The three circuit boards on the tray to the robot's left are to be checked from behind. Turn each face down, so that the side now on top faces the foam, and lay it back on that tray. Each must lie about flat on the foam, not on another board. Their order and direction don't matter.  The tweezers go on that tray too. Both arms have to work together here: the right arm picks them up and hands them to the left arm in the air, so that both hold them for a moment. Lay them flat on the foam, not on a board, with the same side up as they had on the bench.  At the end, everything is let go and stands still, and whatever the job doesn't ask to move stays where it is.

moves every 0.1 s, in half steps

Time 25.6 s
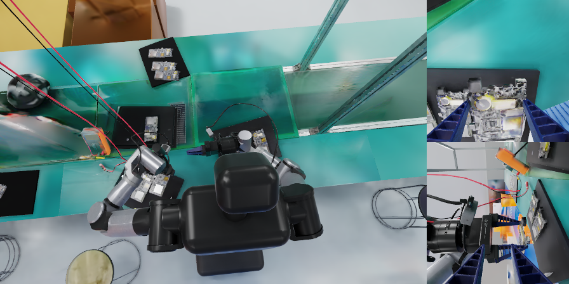C572 R463780320401499489499600500036e575752290 L435798301502600506596500471071e399729246

R500504497 L513472550500478500490e493476567
L514464567501478501490
L509480538500488500490
L509478538501486499490e499478543
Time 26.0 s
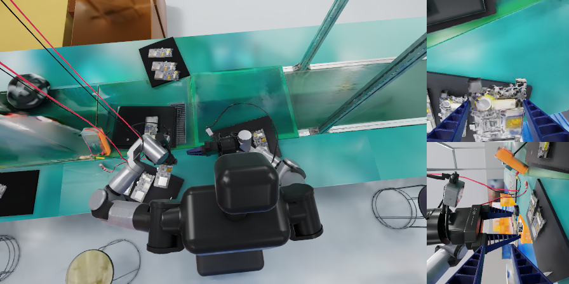C572 R463780320401499489499600500036e575752290 L437792311502600507599500485071e400727257

L512472549500478500490e503472559
L511464567501476501490
L509480538500486500490
L517480537500486500490
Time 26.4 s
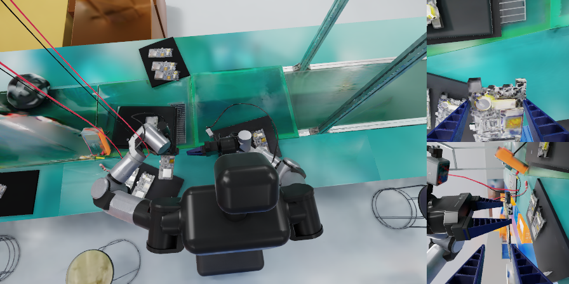C572 R463780320401500489500600500036e575752291 L439787320500600507600500499071e402724268

L526474546500478500490e515472557
L532468560501476499490e517462564
L537478542501486501490
Re509494508 L552490523
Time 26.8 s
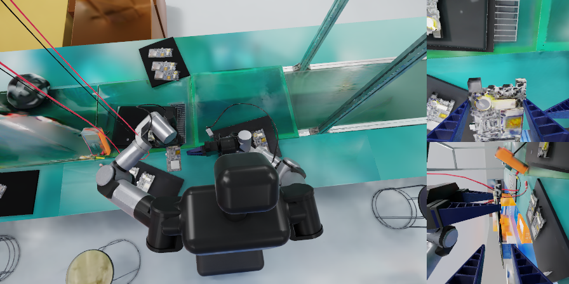C572 R463780320401499489499600500036e575752291 L447782329499600507599500512071e406720279

Re509494508 L549496515
L537496513e513474533
L520496508e499462521
L514498505
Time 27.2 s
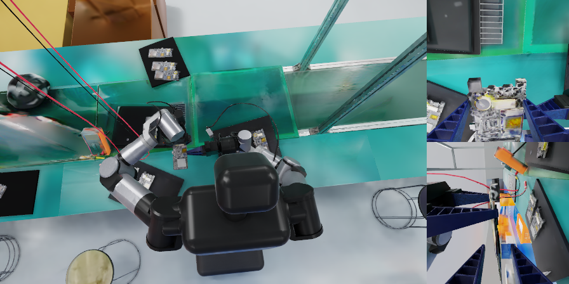C572 R463781320401500489500600500036e575751292 L454782331499600507599500512071e409717285

L519500503
L520500502e505478515
L514500502e501470514
L510500504
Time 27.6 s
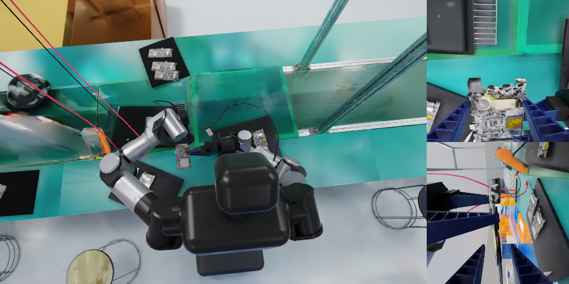C572 R463780320401499489500600500036e575751292 L457782332499600507599500512071e410714287

L513500501
L513500501
L511500502e503478511
L510500501e500474511
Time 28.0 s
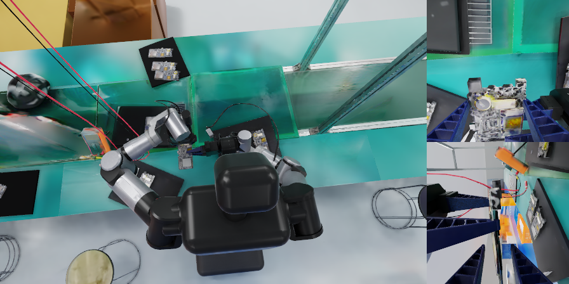C572 R463780320401500489500600500036e575751292 L460782332499600507599500512071e411712289

R500500500500500500464
R500500500500500500464
R500500500500500500478
R500500500500500500495
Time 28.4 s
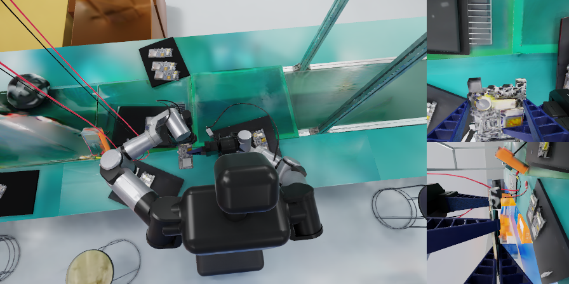C572 R463780320401499489499600500006e575751292 L460782332499600507599500512071e411711289

R500500500500500500495
R500500500500500500495
L500500500500500500533
L500500500500500500533
L500500500500500500528
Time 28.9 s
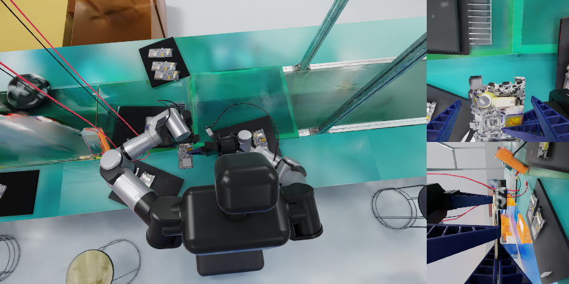C572 R463780320401500489500600500005e575751292 L460782332499600507599500512098e411711289

L500500500500500500508
hold
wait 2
R500500500466500496496 L500502500
R500500500432500492496
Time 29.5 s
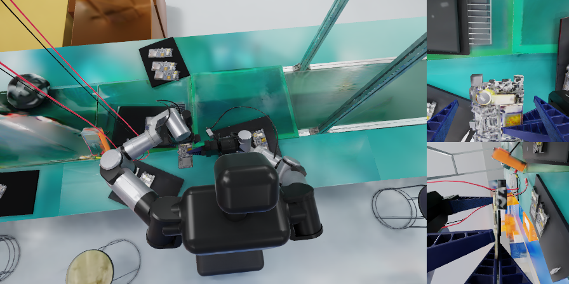C572 R463780320401500489502598482005e575751292 L460782332499600507599500512102e411711289

R501502499412500490496 L500504500
R501502499399500489496 L500506500
R500502497396498489496 L500506500e499484504
R500502497398498490496 Le499480504
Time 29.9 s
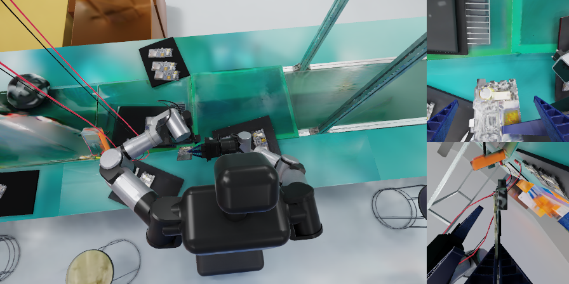C572 R463780321401499490508558419005e575750293 L461782332500600507599500512102e411710290

R500502497399500489496 L496500502
R500502497398500487496
R498500496396498489496e508506488
R498500493398498490496e508510486
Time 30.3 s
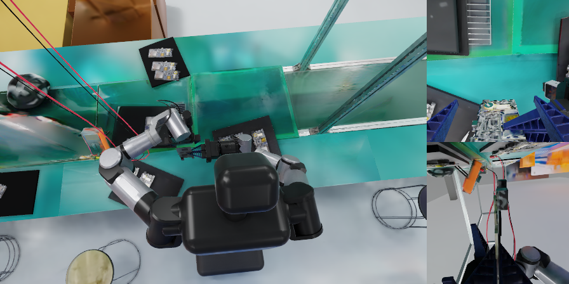C572 R463781320401501489511483402005e577750293 L460782332499600507599500512102e410708290

R500496500396502492496
R500498497396500489496
R500502494398498487496 Le500486503
R497496494398498490496e517502491 Le499484504
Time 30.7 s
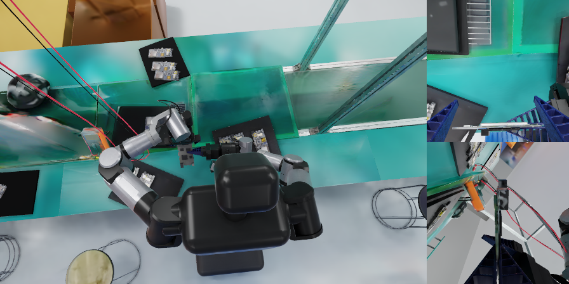C572 R463781320401501489506418444005e580749293 L460782332499600507599500512102e410707290

R498498493405498491496e512506487
R499494501405502491496
R500496500437500494496 L500500500500500500460
R498498496469500496496 L500500500500500500460
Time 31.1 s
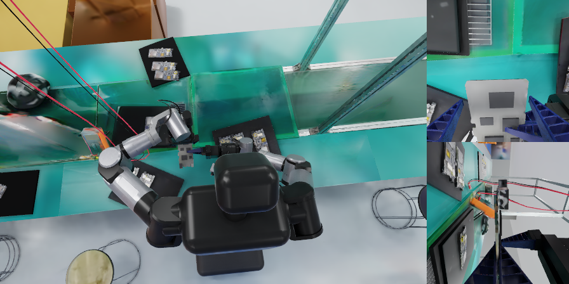C572 R463781320401500490500400496005e583749293 L460782332499600507599500512080e410707290

R498500496486500498496e502508489 L500500500500500500460
Re498510487 L497498500500498500460
L497498500500500500460
L499500501500500500460
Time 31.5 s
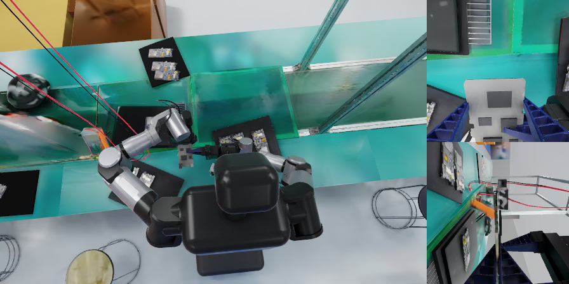C572 R463780320401500489500400500005e583750292 L460782332499600507599500512071e410706290

hold
hold
hold
R501500499500500500532
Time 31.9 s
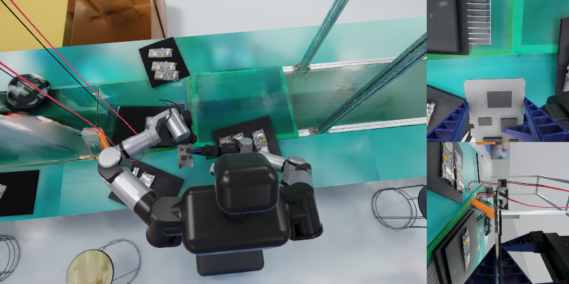C572 R463780320401500489500400500009e583750292 L460782332499600507599500512071e410706290

R501500499500500500532
R500500500500500500523 L472500496
R499498501500500500505 L443500491
Re495508490 L446500491
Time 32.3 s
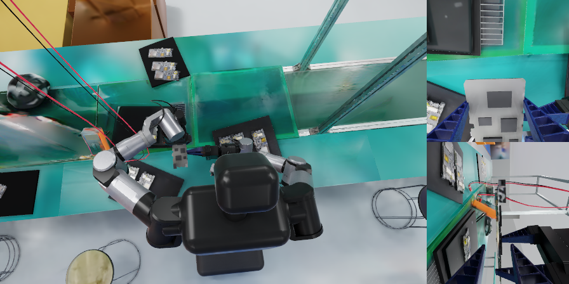C572 R463781320401501489499400500035e583750292 L452782331499600507599500512071e406704286

Re495510487 L454506479500506500490
L449514467499512499490
L445518460499514499490
L471510476501508499490
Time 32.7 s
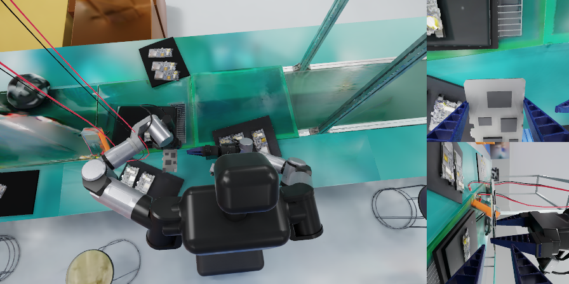C572 R463781320401500490500400500035e583751290 L442785326499600507600501505071e399701277

L486516465500510500490
L487526450499516499490
L480534433499518499490
L488522457499512499490
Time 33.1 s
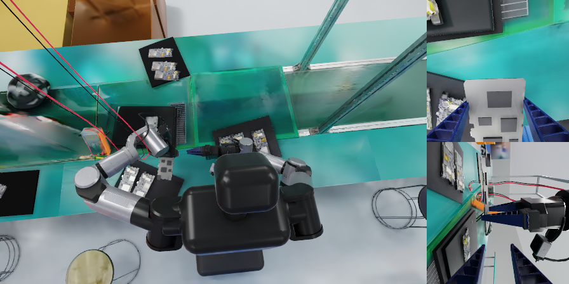C572 R463780320401501490499400500035e583751290 L438789317500600507600500495071e395699269

L491522454499512499490
L488526445501516499490
L483534430497518500490
L494522456497512500490e490500472
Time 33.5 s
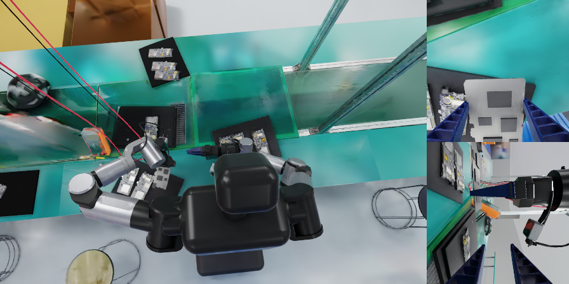C572 R463780320401500490500400500035e583751290 L434794307500600507599501484071e393697262

L492520455499512499490
L486526447500516497490
L482532431499518499490
L492522455499512499490
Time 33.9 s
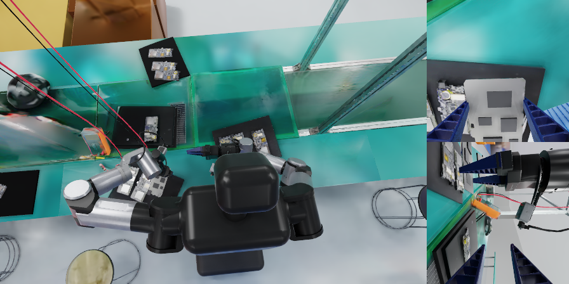C572 R463780320401500490500400500035e583751290 L431799297502600507596500474071e391694256

L494524456497510500490
L489534449500516500490
L487540437497516497490
L491550451497508497490
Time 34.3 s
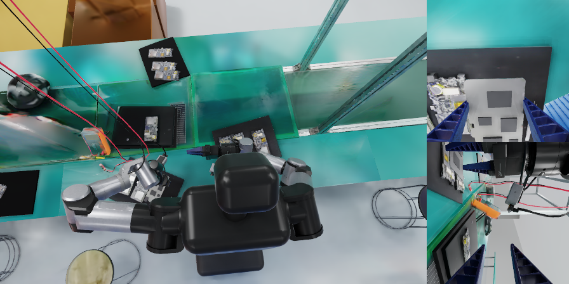C572 R463780320401500490500400500035e583751290 L428806288502600507593500464071e390694252

L493562464
L500542476
L501536487
L503544497
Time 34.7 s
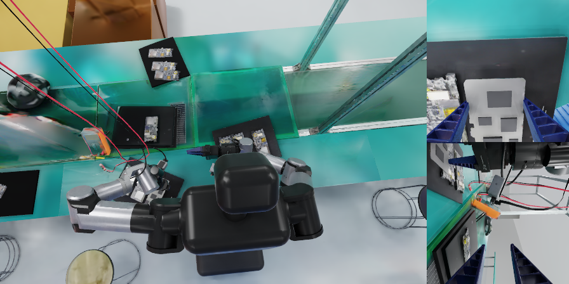C572 R463780320401500490500400500035e583751290 L427816285502600507593500463071e390699251

L503540494
L504528496
L504516498500500500514e501520493
L506506497499500499510e500512492
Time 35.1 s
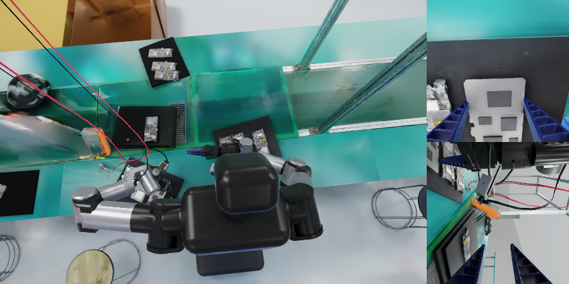C572 R463780320401500490500400500035e583751290 L427821284502600507593500464076e391704251

L500470500500500500508
L496440502
L500452503
L478472515
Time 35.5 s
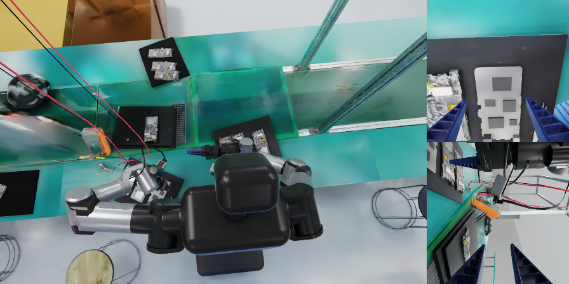C572 R463780320401500490500400500035e583751290 L426813284502600506593500463080e390697250

L454478523
L440476532501500501500
L446488529
L450500528501502499500
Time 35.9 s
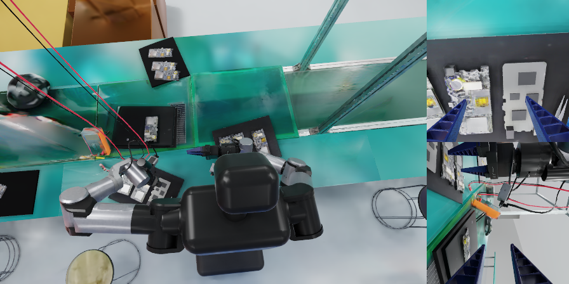C572 R463780320401500490500400500035e583751290 L415809289503600506592500462080e390691250

L457504523
L465502520
L481500512
L489508509
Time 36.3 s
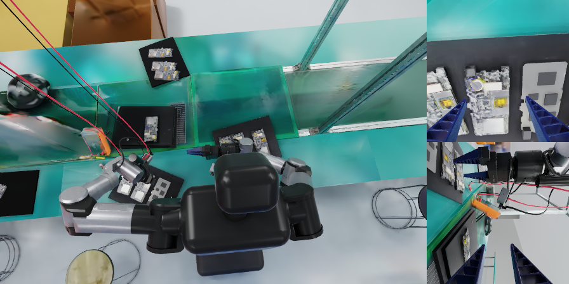C572 R463780320401500490500400500035e583751290 L408810292502600506592500462080e390691250

L493516507
L496516504
L499514501
L499512501
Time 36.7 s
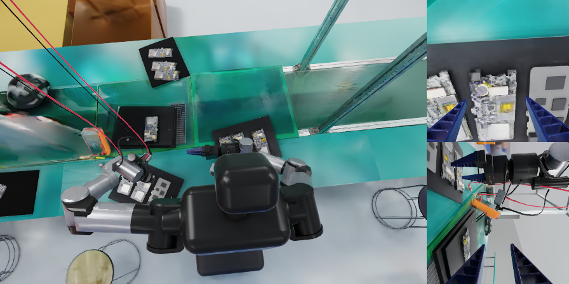C572 R463780320401500490500400500035e583751290 L407813294502600507592500462080e390693250

L499512501
L497512500
L499512499
L501508499
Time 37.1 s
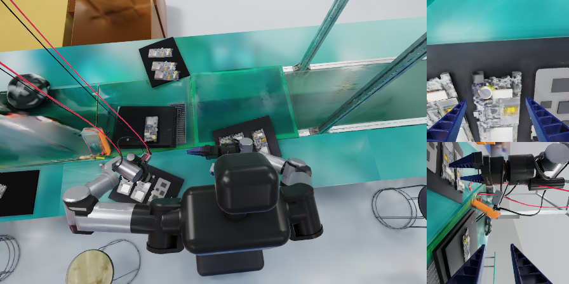C572 R463780320401500490500400500035e583751290 L405814294502600507592500462080e390695251

L504504498
L504502498
L504502498
L504502498
L504502498
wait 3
L500516500
L499530499
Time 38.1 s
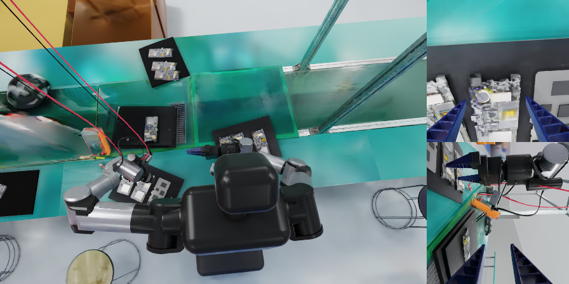C572 R463780320401500490500400500035e583751290 L406817294503600507592500462080e390697251

L496530499
L494522500
L497510500500500500460
L497502500500500500460
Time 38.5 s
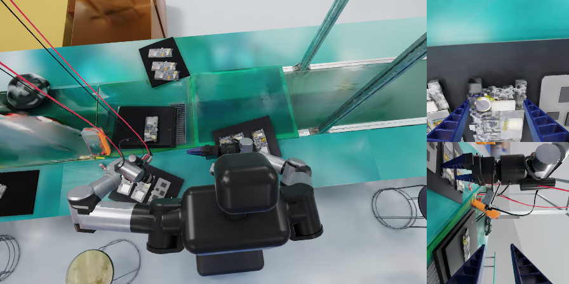C572 R463780320401500490500400500035e583751290 L406821294503600506593499462071e390700252

L499500501500500500460
L499500501500500500460
L500470503501500501460
L503440506
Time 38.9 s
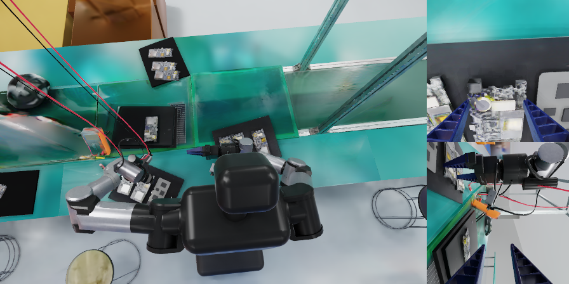C572 R463780320401500490500400500035e583751290 L406817294503600506593500462071e390697251

L505446510
L518454522500494500490
L531450531500488500490
L536442544501486501490
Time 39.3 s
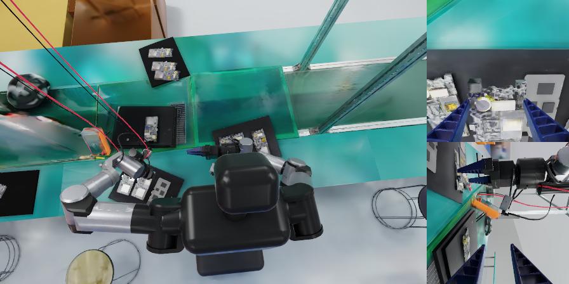C572 R463780320401500490500400500035e583751290 L410807298502600506595500469071e390692252

L522464526500492500490
L527472533501492499490
L537470539500484500490
L548464555503484500490
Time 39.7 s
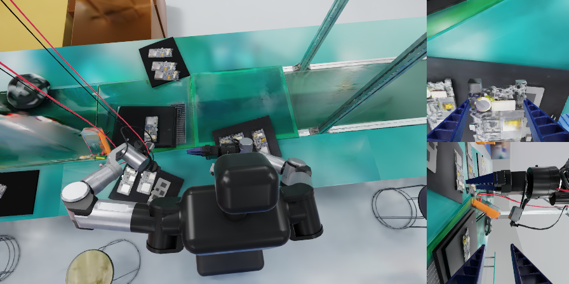C572 R463780320401500490500400500035e583751290 L417800305502600506598500478071e391693255

L531476534503492500490
L531474534501490501490
L537468539499484501490
L548462555503484500490
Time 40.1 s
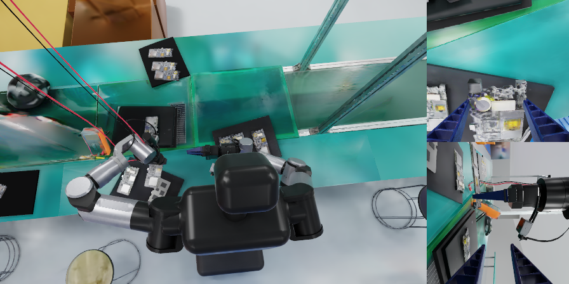C572 R463780320401500490500400500035e583751290 L424795312501600506599500488071e392697261

L527474536503490500490
L530474536501490499490
L536470541500484500490e516530536
L546464553503484500490e520532543
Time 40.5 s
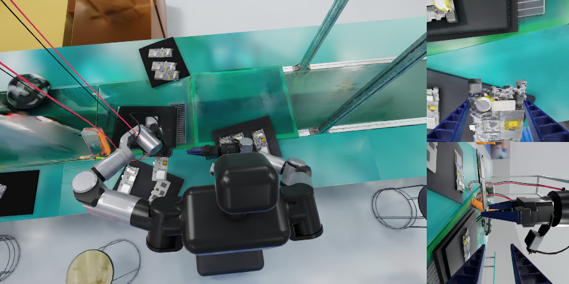C572 R463780320401500490500400500035e583751290 L432789319500600506600500499071e395701268

L528474534501490501490
L533476533501490501490
L545474536500484500490
L556470543501484499490
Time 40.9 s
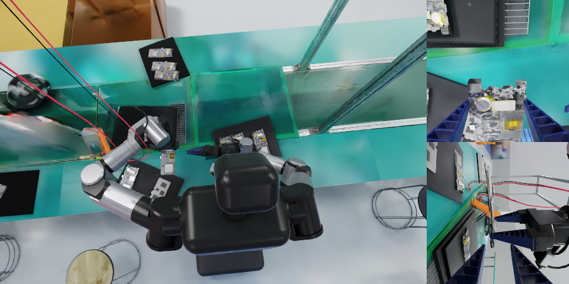C572 R463780320401500490500400500035e583751290 L440785326500600507600500509071e399705276

L531480528500488500490
L538488518
L547492514
L553492513
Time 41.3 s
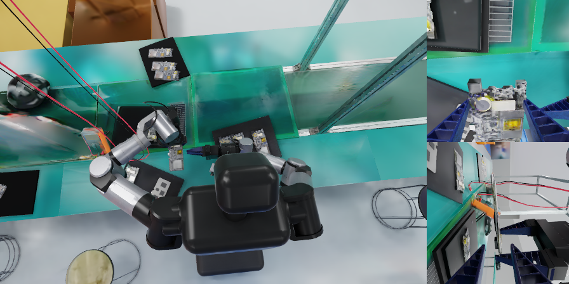C572 R463780320401500490500400500035e583751290 L450782330500600506599500512071e404707283

L537494510
L521496506
L514498505
L517498505
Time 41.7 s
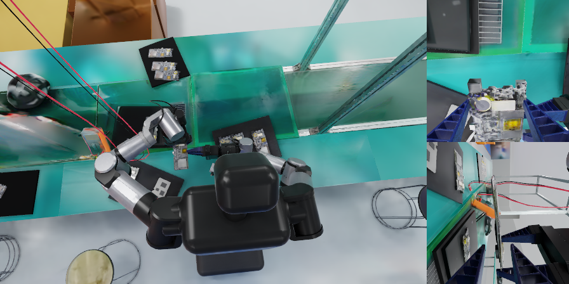C572 R463780320401500490500400500035e583751290 L455782331500600506599500512071e407708287

L519498503
L516498504
L511498502e505488510
L510498504e503484508
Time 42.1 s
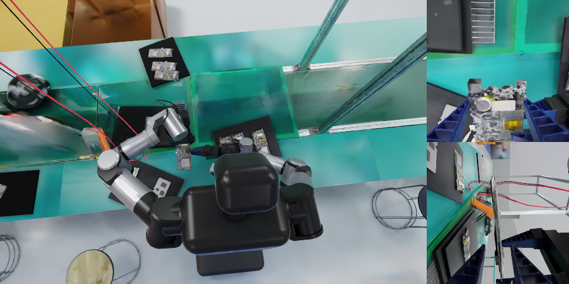C572 R463780320401500490500400500035e583751290 L458782332500600506599500512071e409708289

L507498504
L511498502
L511500502
R500500500500500500465 L504498501
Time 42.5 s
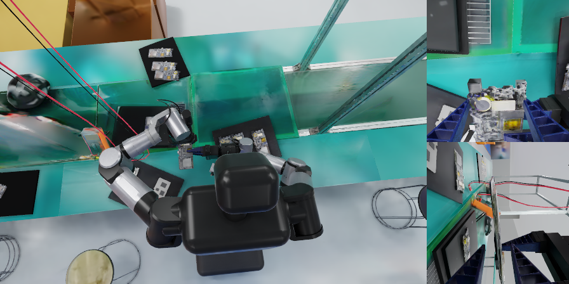C572 R463780320401500490500400500028e583751290 L461782332500600506599500512071e410708290

R500500500500500500465
R500500500500500500478
R500502500500500500495
R500502500500500500495
R500502500500500500495
hold
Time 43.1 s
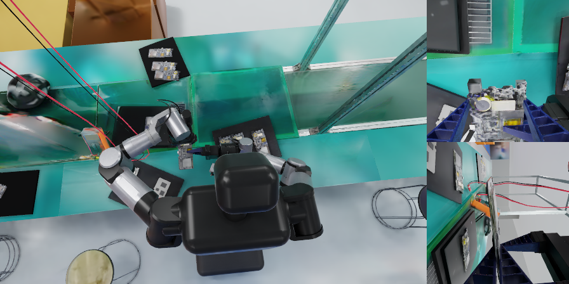C572 R462780320401500489500400500005e583751290 L460782332499600506599500512071e411708290

L500500503501500501533
L500500503501500501533
L500500500500500500527
L500502497500500500508
